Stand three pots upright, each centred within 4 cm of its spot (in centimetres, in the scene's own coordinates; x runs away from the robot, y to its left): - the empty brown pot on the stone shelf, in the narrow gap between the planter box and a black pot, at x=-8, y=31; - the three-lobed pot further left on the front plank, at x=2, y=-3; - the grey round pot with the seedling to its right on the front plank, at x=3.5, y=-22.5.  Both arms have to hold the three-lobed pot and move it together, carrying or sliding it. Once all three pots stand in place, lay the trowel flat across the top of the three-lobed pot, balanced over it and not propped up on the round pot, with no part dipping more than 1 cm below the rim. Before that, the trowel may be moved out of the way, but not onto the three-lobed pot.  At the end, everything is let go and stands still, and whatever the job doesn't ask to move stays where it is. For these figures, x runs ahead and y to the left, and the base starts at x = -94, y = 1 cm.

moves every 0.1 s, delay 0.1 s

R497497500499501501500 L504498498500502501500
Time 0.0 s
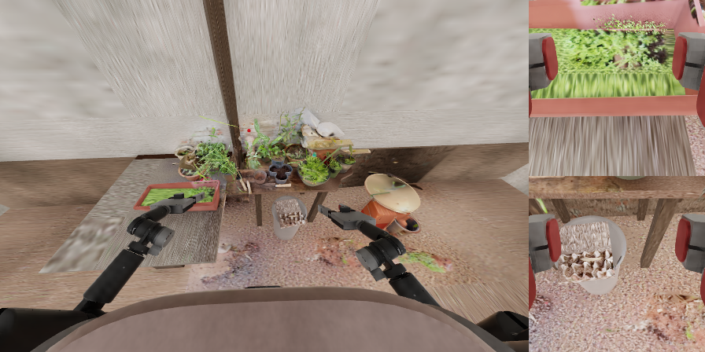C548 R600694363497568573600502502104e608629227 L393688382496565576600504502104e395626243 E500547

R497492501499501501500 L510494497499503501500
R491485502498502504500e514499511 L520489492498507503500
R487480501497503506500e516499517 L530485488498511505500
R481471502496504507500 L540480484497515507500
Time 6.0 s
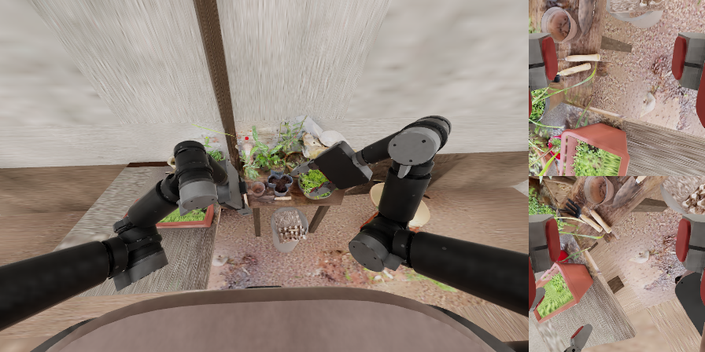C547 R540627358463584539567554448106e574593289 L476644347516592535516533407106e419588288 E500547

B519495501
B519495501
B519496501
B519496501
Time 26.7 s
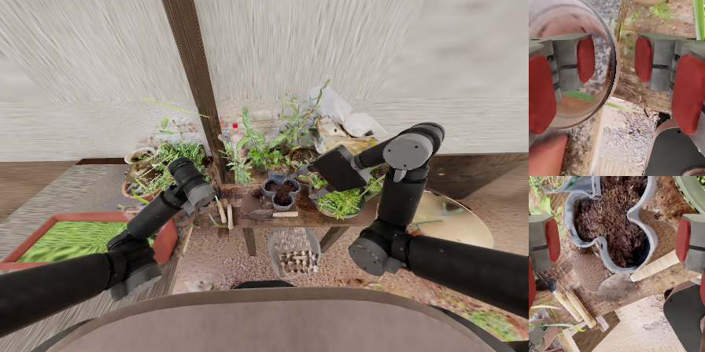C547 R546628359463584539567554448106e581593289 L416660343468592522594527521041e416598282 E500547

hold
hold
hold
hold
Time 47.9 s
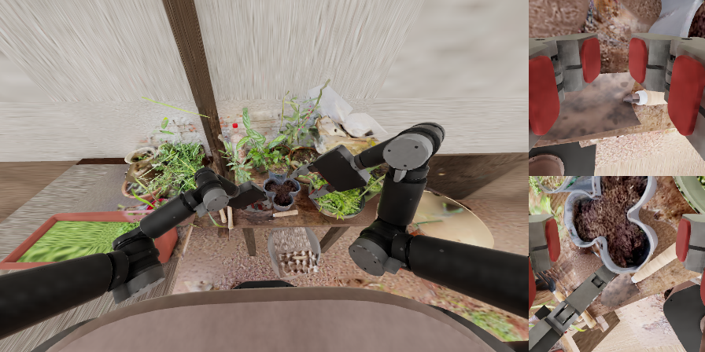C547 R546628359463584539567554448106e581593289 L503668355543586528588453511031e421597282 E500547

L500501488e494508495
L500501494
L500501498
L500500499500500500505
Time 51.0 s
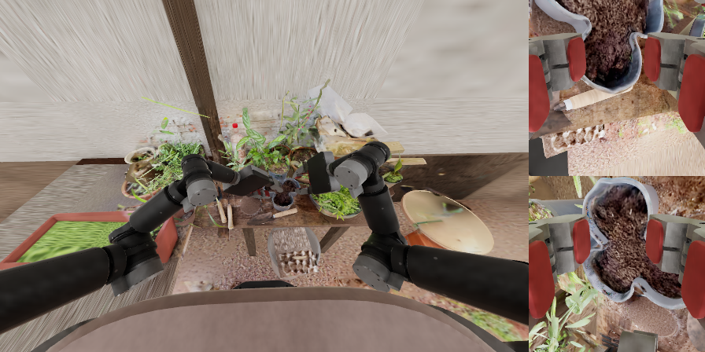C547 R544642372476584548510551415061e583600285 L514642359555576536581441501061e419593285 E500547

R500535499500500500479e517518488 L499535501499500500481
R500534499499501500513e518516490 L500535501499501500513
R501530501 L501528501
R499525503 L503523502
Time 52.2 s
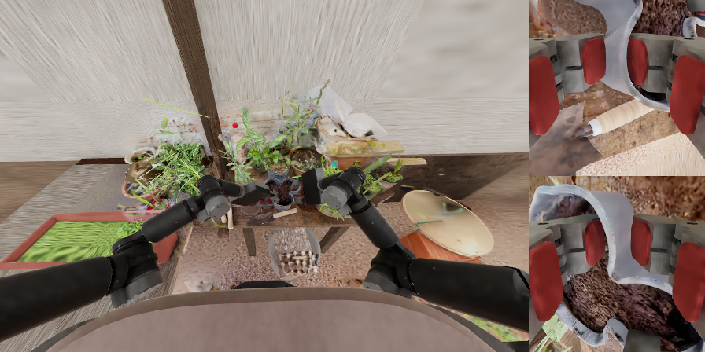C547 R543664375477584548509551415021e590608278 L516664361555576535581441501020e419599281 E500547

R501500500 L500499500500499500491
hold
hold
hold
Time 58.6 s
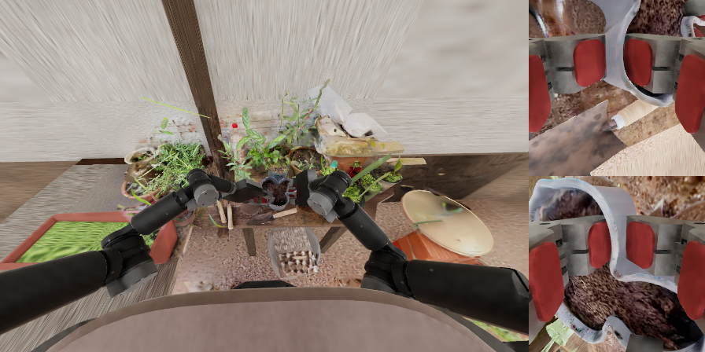C547 R536664373483585551499551414012e583607278 L508664362558576528581441491011e412596284 E500547

R475500496500508500500 L472499510500508500500
R473499498500503500500 L472499505500503500500
R472499499500498500500 L472499500500497500500
R476500501500493500500e503491512 L477501495500493500500
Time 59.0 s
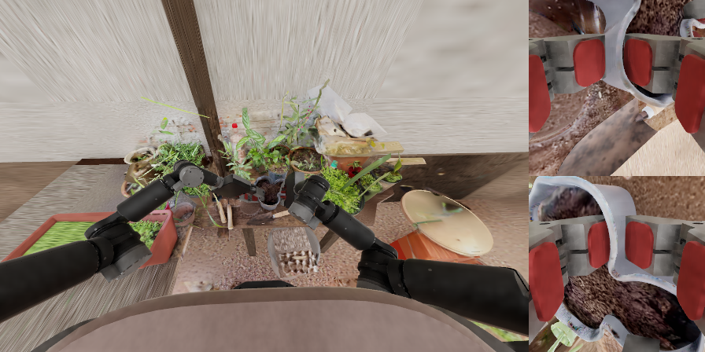C547 R526664371487585552491551414012e577604279 L496663364561576523579441485011e405592287 E500547

R479500502500490500500e510492514 L481501493501491500500
R484499505501489499500 L485501491501490500500
R484500505500488499500 L487502490500489500500
R484500504500488500500 L489501490500488500500
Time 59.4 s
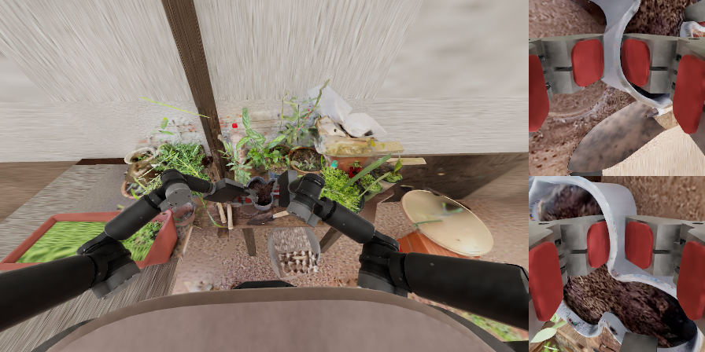C547 R516664372480584550504551414012e578600283 L488663361557576532581441497011e398602279 E500547

R485499504500488500500 L491501490500488500500
R485500504500488500500 L492501491500488500500
R485499505500487500500e510488513 L493500491500488500500
R486499505500488500500e510487514 L494500491500489500500
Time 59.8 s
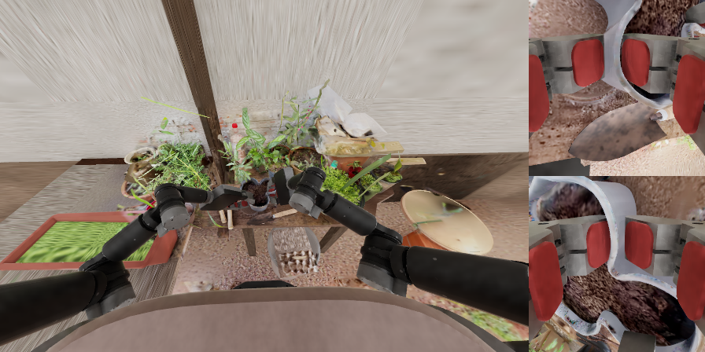C547 R509664373471584545519551416012e580597287 L484663358549576542580442512011e399610271 E500547

R488499505500489500500 L495500492501489500500e518516478
R490500504500491500500 L496500494501491500500e519514480
R491500503500493500500 L499501494500493500500
R494500502500495500500 L498501496500496500500
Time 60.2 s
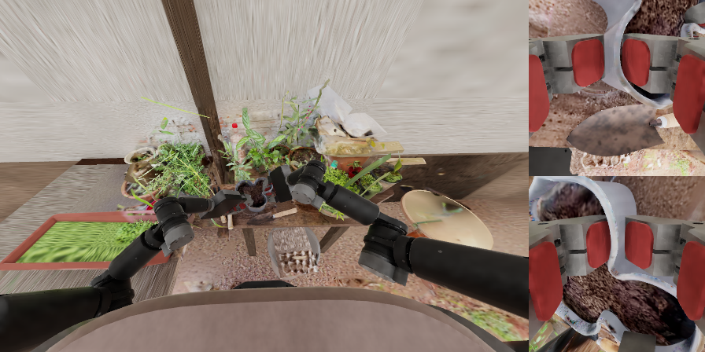C547 R504664375464584540532551420012e582592291 L481663355542576550577441524011e405616263 E500547

R497500502500496500500 L499500497500498500500
R498500501 Le508503495
Le507502496
hold
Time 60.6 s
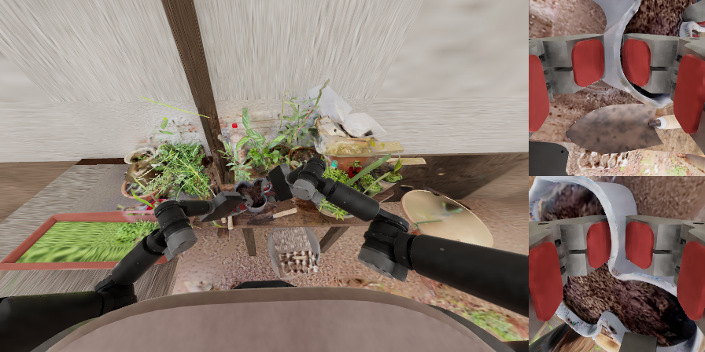C547 R503664375462584538535551422012e582590292 L481663354540576551577441527011e408617261 E500547

hold
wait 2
R498500500 L499500499500499500500
R496500499501498499500 L498500497500498500500
R495500499500497500500 L497501496500497500500
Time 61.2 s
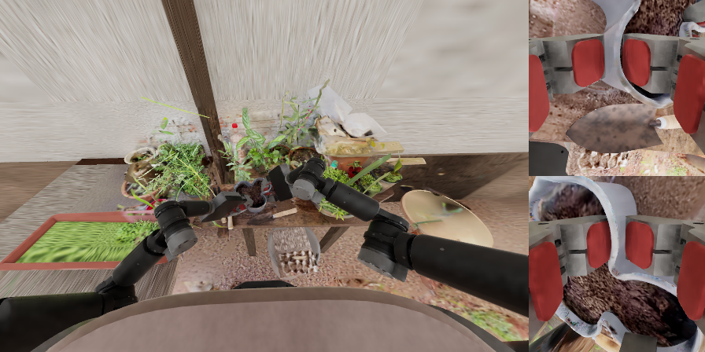C547 R503664375462584538536551422012e582590292 L481663354540576551576442527011e408617260 E500547

R494500499500497500500 L497501496
R496500499 L498500497500498500500e510504491
R497500499 L498500498e512503491
R498500500e503497503
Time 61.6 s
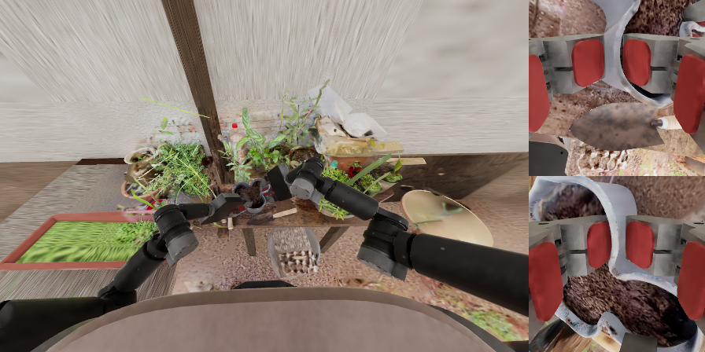C547 R501664374461584537538551423012e581589293 L480663353538576553576442529011e411618258 E500547

Re504497503
hold
hold
hold
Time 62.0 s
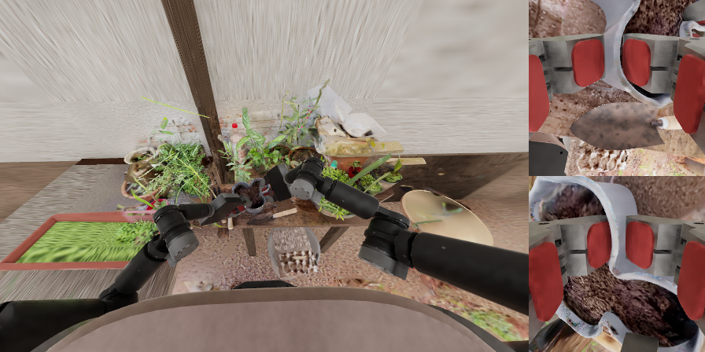C547 R501664374461584537538552423012e582589293 L480663353538576553576442530011e412619257 E500547

hold
R500500499500499500530 L499500500500500500531
R500500499500499500530 L499500500500500500531
R500498500500500500510 L499498500500500500511
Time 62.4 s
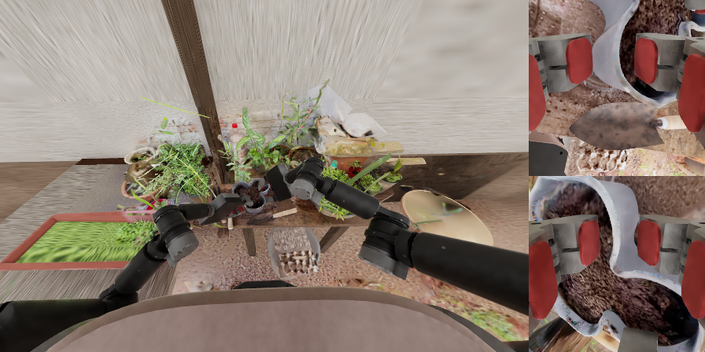C547 R500663374461584537539552424037e582589293 L480663353538576553576442529036e412619257 E500547

R501495499 L499496499
R503485497500500500508 L496486496500500500508e510499498
R504477495 L494478494e514498500
R509478499502493494540 L496469493499506502540
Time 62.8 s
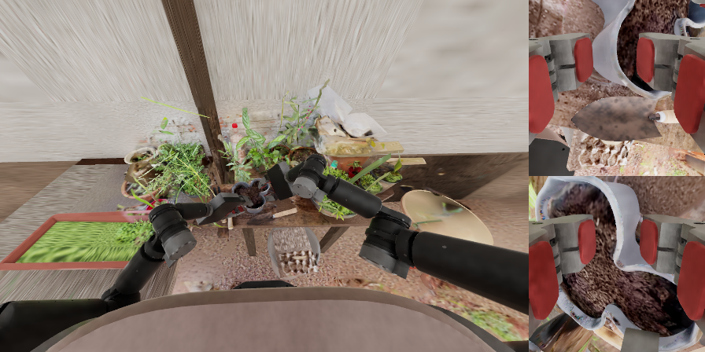C547 R501659373461584537539552424043e582587294 L479659351538576552576442529043e414617259 E500547

R514483504503486487540 L496465492498514505540
R520487510505479480537 L496454494498525510537
R524490513506473475524 L496448494497533514524
R526491515512472475509 L496460496500536515509
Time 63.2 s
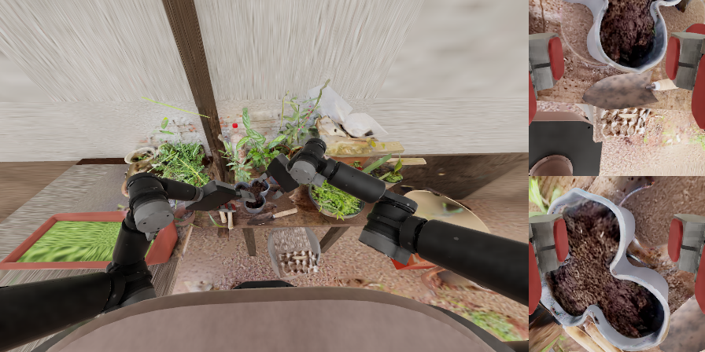C547 R509653376473590535567544440100e581577298 L477645346541583537588453508101e414606274 E500547

R525491515518472478500 L497478495503536514500
R527496513520471479500 L495493493504536515500
R528497512520472479500e527541492 L495497493505536515500
R529498511522472482500e537550485 L496508492506535515500
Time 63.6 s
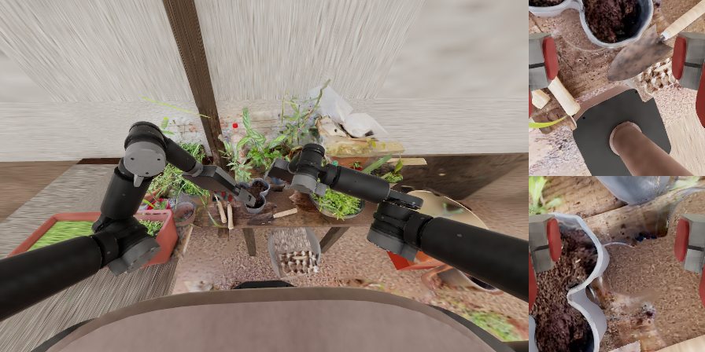C547 R519649383484585551595526486106e587578299 L476637343536592517586474457106e412585290 E500547

R525498510522473486500 L496517491507535514500
R526501508520477489500 L496525491507530511500
R523501507518481493500e553535472 L497528493507525508500
R517502504512487496500e533529473 L498523494505517506500
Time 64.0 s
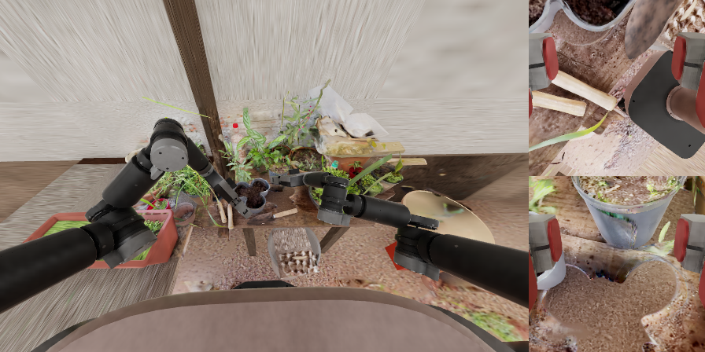C547 R529647388475568569596507528106e606594293 L475644339526596511559494419106e413578293 E500547

R512504501506493498500 L499514497503509503500
R504502500503496499500 L500506499501504501500
R502502500e501505496 L499502499
R500500499e497504497
